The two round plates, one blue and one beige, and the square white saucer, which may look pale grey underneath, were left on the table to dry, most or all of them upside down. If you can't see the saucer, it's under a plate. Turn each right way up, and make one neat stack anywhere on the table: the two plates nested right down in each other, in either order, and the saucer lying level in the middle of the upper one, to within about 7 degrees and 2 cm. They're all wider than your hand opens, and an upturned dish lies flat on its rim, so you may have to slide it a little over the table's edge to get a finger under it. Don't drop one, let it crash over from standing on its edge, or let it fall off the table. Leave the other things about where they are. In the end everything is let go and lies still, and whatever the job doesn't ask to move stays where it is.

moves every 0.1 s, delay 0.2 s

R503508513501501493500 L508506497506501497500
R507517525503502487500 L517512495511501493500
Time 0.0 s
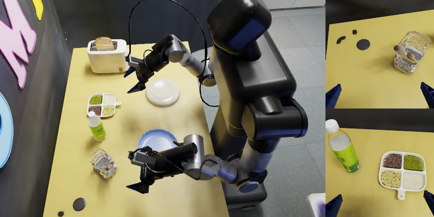C555 R453719439420556480476501597103e556717459 L464720330417556504506502600104e573717328

R503510521502502491500e487493529 L514510490507499494500e509494475
R505511518502503491500e489491533 L513509493508500495500e513492470
R510517524504504487500 L519514494511502493500
R507512516502503491500 L513511491507500495500
R506512517502504493500e498492521 L512510491507500495500
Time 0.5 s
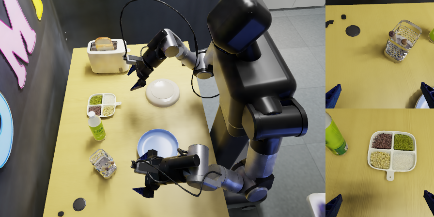C555 R456726449432571485480502598103e550714469 L471724329423562517508484598104e577715320

R511520522502505491500e501491527 L516512494510501494500e514493484
R511520521503504491500 L515512490508500495500e515493484
R510521519502505492500 L514510492508501495500
R509524520501506494500 L515510493510501495500
R510525521501506494500e511495517 L515511491509501495500
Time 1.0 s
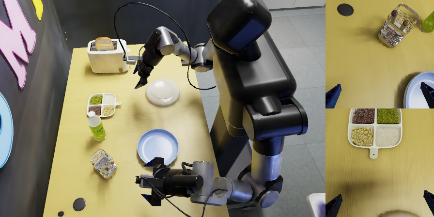C555 R461734459442581493488501599103e549710478 L479729326430565528508468594104e582713314

R509526520501505495500e512494518 L516511491509501495500
R508529520501505496500 L517509492509501495500
R508529518501505496500 L516509492508501494500
R507528516500505496500 L516508492509502495500
R506526514500505497500 L516507492509502496500
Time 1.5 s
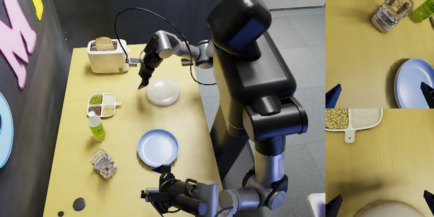C555 R465747469449586499498500600103e555709482 L487734324437565542507451587104e586711311

R506523513500505498500e509499505 L514507492507500495500
R505518510500504498500e507498505 L511505494505501496500
R504511506 L506503496503501498500
R501504502 L508503496503500498500
L510503497505501497500e508493491
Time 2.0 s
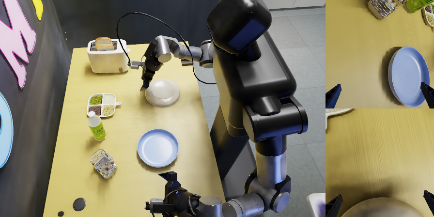C555 R468758475453588503506500600103e559710483 L493736321442563552506440580104e587709308

L510504495504501497500e508492488
L508504495503501498500
L507503497503501498500
L507502497503500498500
L506502497502500499500
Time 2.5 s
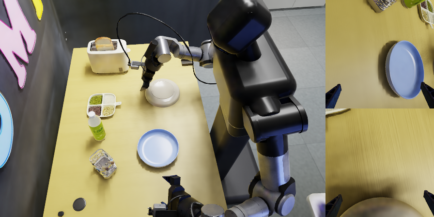C555 R468759476453588503507500600103e559710483 L497737320446561558505434575104e589707305

L506502497502501498500e505494493
L505501498e505493491
L503502498
L502502500
hold
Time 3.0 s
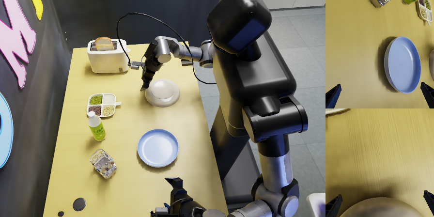C555 R468759476453588503506500600103e559710483 L499738318448561560504431573104e591705303

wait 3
R502515499
R504530499500501500500
R506526499
R507522499500501499500
R508525499500502500500
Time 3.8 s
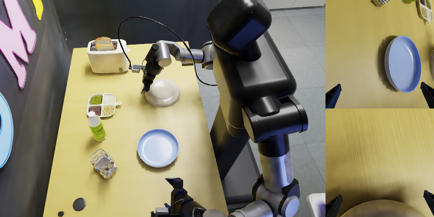C555 R468766475453588504507500600103e562711481 L500738318448561560504431573104e591705303

R517522499
R520513499
R524505498
R528501497
R533500497
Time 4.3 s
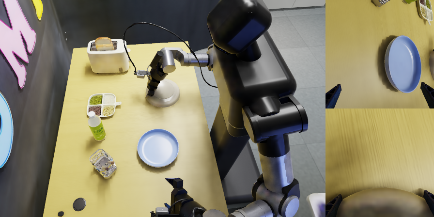C555 R476775475453588504509500600103e570712479 L500738318448561560504431573104e591705303

R536500497
R525501498
R525501498
R531499497
R527501497e524489504
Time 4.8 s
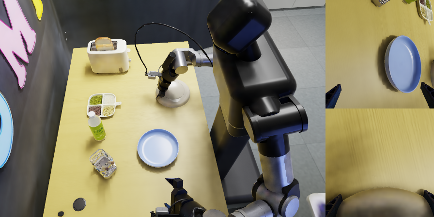C555 R490775474453588504509500600103e585709478 L500738318448561560504431573104e591705303

R526502497e523487505
R531500497
R527501498
R528501498
R533501497
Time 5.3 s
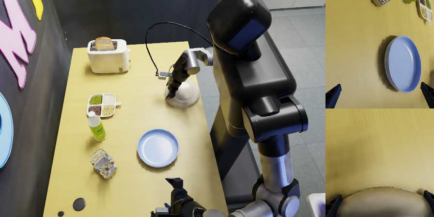C555 R504775472453588505509500600104e598703478 L500738318448561560504431573104e591705303

R524502498
R518502498e512488503
R518500498e514485504
R517498499
R511496499
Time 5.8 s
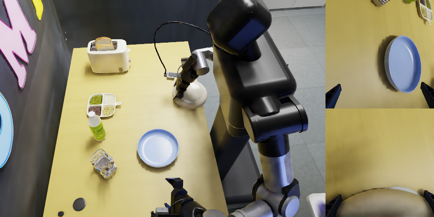C555 R515775471452588504509500600104e608697476 L500738318448561560504431573104e591705303

R503485500499501501500
R499476501
R503474506498503506500
R508476508496506511500
R519483510494509511492
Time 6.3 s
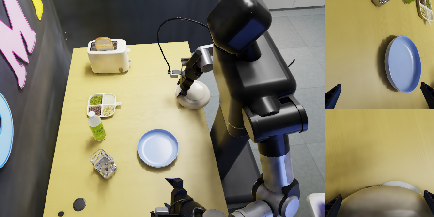C555 R519768471451587503510502599104e614690477 L500738318448561560504431573104e591705303

R521486509492510511492
R526490509491511509491
R527492508490511507495
R528494506489511506493
R528495503489512505495
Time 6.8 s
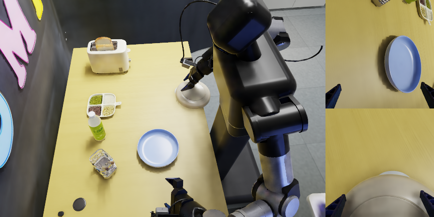C555 R528760474434575501524520595093e628669472 L500738318448561560504431573104e591705303

R530496501488512504493
R530496499487511504495
R532498499486510503493
R531498498486510504495
R531498498486509504493
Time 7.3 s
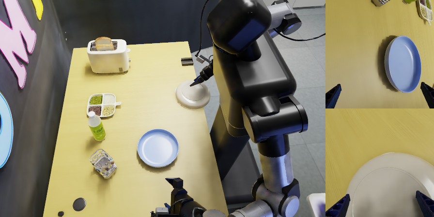C555 R541756474426567499540544581083e630651477 L500738318448561560504431573104e591705303

R531499497485509503495
R530500497486509504493
R528501497486508505495
R526503498485507505493
R525504498485507505495
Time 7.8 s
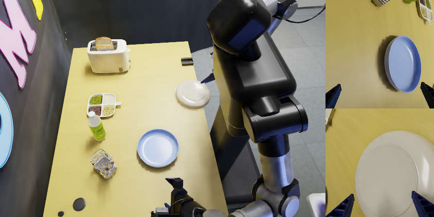C555 R556754473420559496547567557073e624645488 L500738318448561560504431573104e591705303

R522506498485506505500
R519508498485506506500
R514511499485506506500
R512514499485506505500
R508518499486506506500
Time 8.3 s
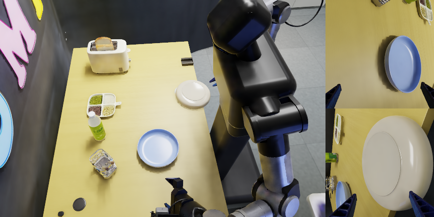C555 R568756472412548492544585529067e622656491 L500738318448561560504431573104e591705303

R504520498488505505500
R501514499493502503500
R500511500497501502500
R499511500498501502500
R498510499
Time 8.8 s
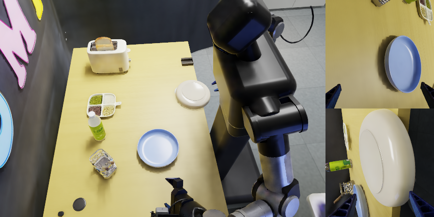C555 R571764472408538491538592507067e620672486 L500738318448561560504431573104e591705303

R498508499499500501500
R498507499498500502500e501511490
R498507500e501511489
R497506504
R497505502499501501500
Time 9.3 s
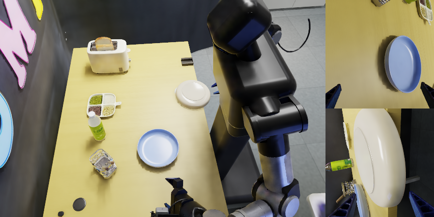C555 R570768471407536490535593504067e619679482 L500738318448561560504431573104e591705303

R498504501
R499503500
hold
hold
hold
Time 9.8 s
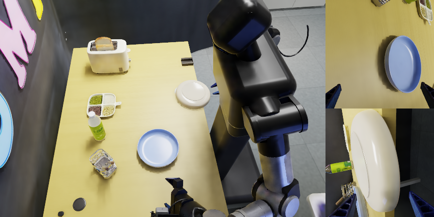C555 R570770472407535491535594504067e618682481 L500738318448561560504431573104e591705303

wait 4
R488503498
R477507496
R475505497
R479503498
R487495499501500502500
R493487501
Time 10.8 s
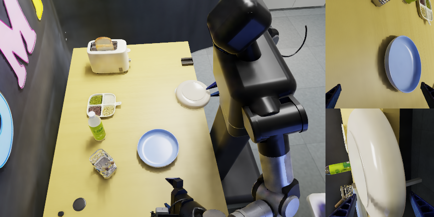C555 R562772470407535490535594503067e617682482 L500738318448561560504431573104e591705303

R498476502500500505493
R498467502499500508493e510485498
R496464501500500509490e511484497
R493463503500501509493
R489464501500500509488
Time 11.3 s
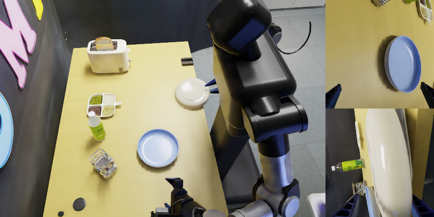C555 R559762469404526490526597502060e620678483 L500738318448561560504431573104e591705303

R487465500500500509490
R483466499499500509485
R480467499499500509489
R479473499500500508482e505491496
R479478499500501506487e506493494
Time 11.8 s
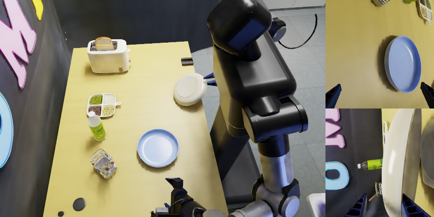C555 R553744469401510490510599500039e622671484 L500738318448561560504431573104e591705303

R481483501500501504481
R482486500500500503486
R483488500501500502487
R483489499501500502493
R487491500500500502492
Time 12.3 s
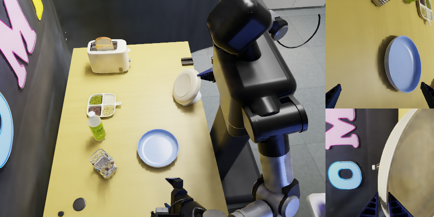C555 R543734468401502490502600500011e623668484 L500738318448561560504431573104e591705303

R491493501500500501492e503498496
R492489501501500500493e505492496
R493484501
R490475500
R487468500
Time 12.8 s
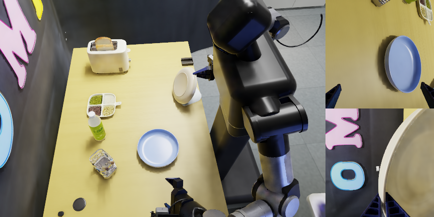C555 R537729467401501489501600500007e624665484 L500738318448561560504431573104e591705303

R491478500
R497492500
hold
hold
hold
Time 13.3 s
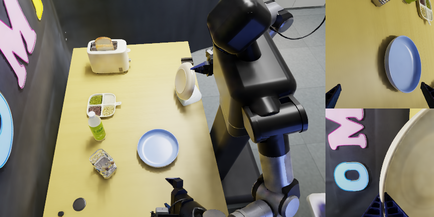C555 R533721467401501490501600500005e625657485 L500738318448561560504431573104e591705303

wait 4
R487497494494499495496
R474495487488498490496
R471492484486497490496
R472495484486496489496
R474498485487496489496
R476499486487496489496
R478502487486497489496
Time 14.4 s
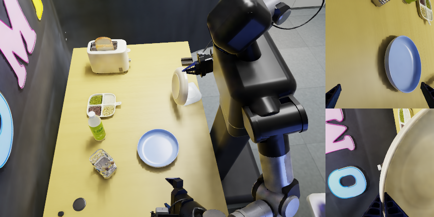C555 R521720461403517484520596480005e621653492 L500738318448561560504431573104e591705303

R479503487486497490496
R480506487487497489496
R481507488487497489496
R483508487487497489496
R484510487488497488496
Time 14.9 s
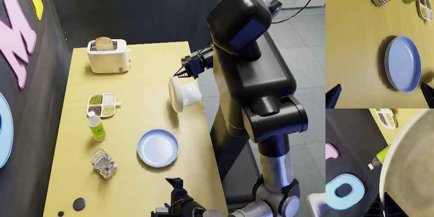C555 R510723455409532473541581458005e614653500 L500738318448561560504431573104e591705303

R485510487488498488496
R486510486488499488496
R488511485489499487496
R488511485489500487496
R488511485490501487496
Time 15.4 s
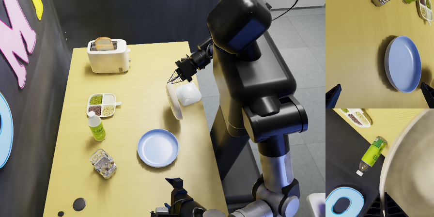C555 R503730448420545461559557443005e606660505 L500738318448561560504431573104e591705303

R488512484490501486496
R488511483490502486496
R489511483492502486496
R490511482493503485496
R490510481493504485496
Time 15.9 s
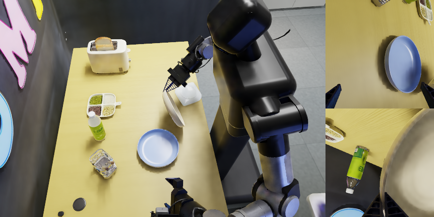C555 R499737440433557453570527434005e606678498 L500738318448561560504431573104e591705303

R491509478493504485496
R492510477494504485496
R493509476495505484496
R494509476495506484496
R494507475496506485496e470529477
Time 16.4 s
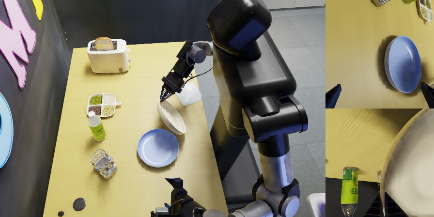C555 R495744430448570451568498426005e595696490 L500738318448561560504431573104e591705303

R495508476497506484496e467527475
R494506475498507485496
R494507476499507485496
R496506475499508485496
R496506477500509485496
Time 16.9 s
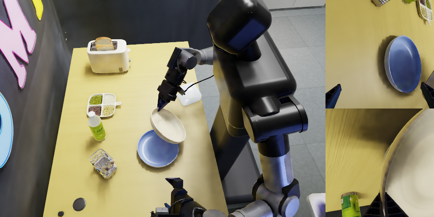C555 R492748419464580453553476419005e579710480 L500738318448561560504431573104e591705303

R497506477501509485496
R496506480502509486496e461504487
R497506482503509486496e462500492
R498507486504509487496
R499508488504510487496
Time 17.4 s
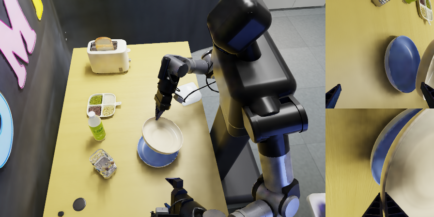C555 R490752409480589459528465410005e561715469 L500738318448561560504431573104e591705303

R500509491505511487496e472497490
R500505495503506493496e479494505
R500506498502501498496
R501508499501502498496
R501507498501502498496e491495510
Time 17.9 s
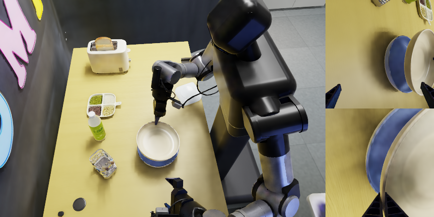C555 R490756405491594467507468406004e548714465 L500738318448561560504431573104e591705303

R501506499501502498496e489494513
R500506500501501498496
R501506499501501498496
R500505499501502498496
R500503498e495498503
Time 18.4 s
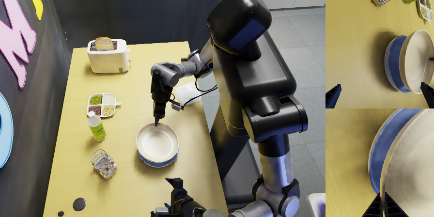C555 R490759405493595469503469405004e545712468 L500738318448561560504431573104e591705303

Re496497505
hold
hold
hold
R501503500500499498496
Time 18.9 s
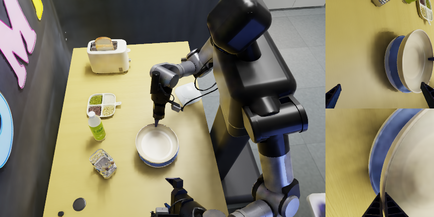C555 R490760405494595470501470405004e544712469 L500738318448561560504431573104e591705303

R501505500500499497496
R500505501500500497496
R500505501500500496496
R499506500500499496496
R499505501500499496496e491495504
R500505501500500496496e491495505
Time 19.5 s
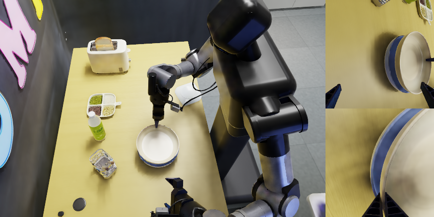C555 R490763405500595470500470405004e542711468 L500738318448561560504431573104e591705303

R500506502501500497496
R501506500500499496496
R500506500
R499505500
R499505500
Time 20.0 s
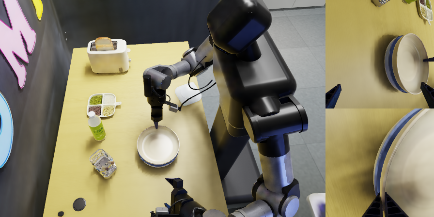C555 R491765405507595470499470405004e539710469 L500738318448561560504431573104e591705303

R500506500e498498504
R501504500e497498504
hold
hold
hold
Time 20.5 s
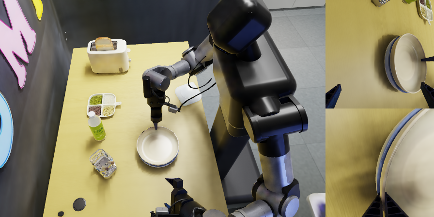C555 R490768405507595469499469405004e538709470 L500738318448561560504431573104e591705303

R500500500500500499514
R500499500500500500511
R500498501500500500514
R500497502500500500507
R499489504500501500509
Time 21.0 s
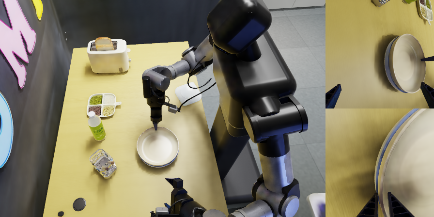C555 R490767405507595469500469405016e538709470 L500738318448561560504431573104e591705303

R499482505500501500506
R497474506500500500507
R496469507
R496480504
R498494501e496496504
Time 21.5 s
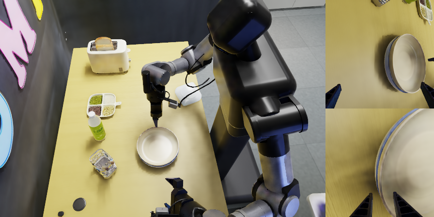C555 R490759407508595469499469405028e536708471 L500738318448561560504431573104e591705303

Re498497504
hold
hold
hold
R506503513501497504508
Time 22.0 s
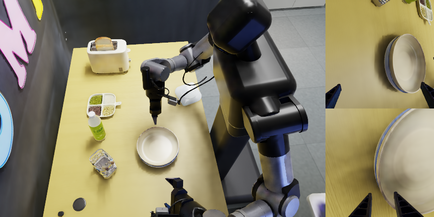C555 R490756408508595469499469405029e535706474 L500738318448561560504431573104e591705303

R512506527501495507508
R514507528501496506505
R513506527502496507510
R514507530502494508509
R514507527502495506500e525488531
R513506527502496506509e525486529
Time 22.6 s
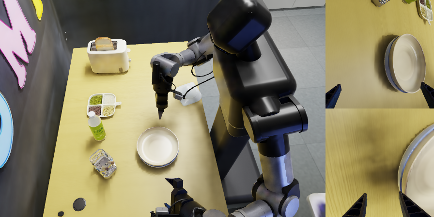C555 R495758420499596472510472405043e546705485 L500738318448561560504431573104e591705303

R516507529502494507509
R515507528503495506505
R515507527503495506510
R516508529504495507509
R516508528504496505505
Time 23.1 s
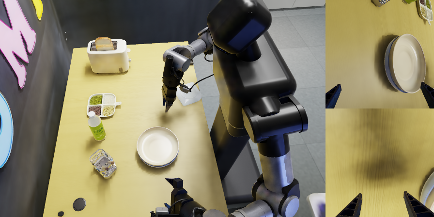C555 R502762434489596475523478405056e561699498 L500738318448561560504431573104e591705303

R517507526504495505508
R516508528505495506507e536483508
R517508525504496505500e534485505
R509505515502498503500
R508504513503498502500
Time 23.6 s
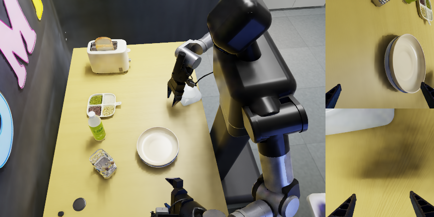C555 R510766448480596481534489407069e577690505 L500738318448561560504431573104e591705303

R507504514503498504500
R509504513503498503500
R507504511502498502500
R504503509502499502500
R504503509502499501500
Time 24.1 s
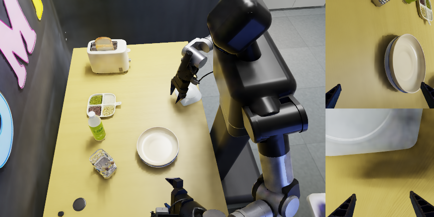C555 R514768455475596485538495408069e586684507 L500738318448561560504431573104e591705303

R504502506501499501500
R503502507e509497498
R504502507501499501500
R503502506501499502500
R503502505
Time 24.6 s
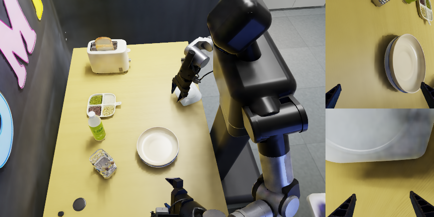C555 R516769458473595486540498408069e590682507 L500738318448561560504431573104e591705303

R501501503
R500501502
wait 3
R500503501
R499505500
R499506499
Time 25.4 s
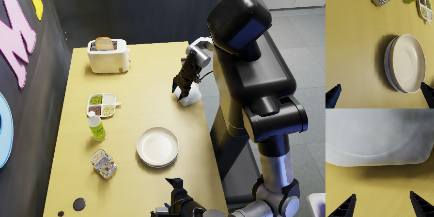C555 R517770459472595487541499409069e591681506 L500738318448561560504431573104e591705303

R499506498
R500506499
R500506498500499500500
R499506498
R499506498
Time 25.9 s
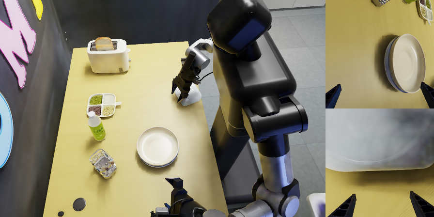C555 R516772459472595487541500409069e591683506 L500738318448561560504431573104e591705303

R499506499
R500507498500499500500
R500504498
R500504499
R500504499
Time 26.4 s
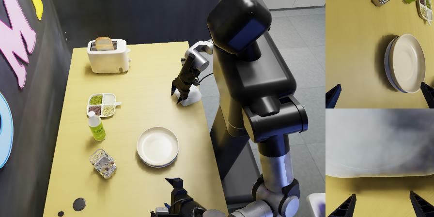C555 R516775459472595487542500409069e591684505 L500738318448561560504431573104e591705303

R501505499
R500505499
R500500500
R500500500
hold
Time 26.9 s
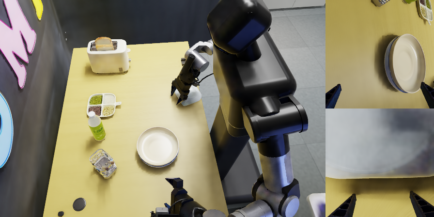C555 R515776459471595487542500409069e591685504 L500738318448561560504431573104e591705303

hold
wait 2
R509500501
R517500503
R523500507
R524500508
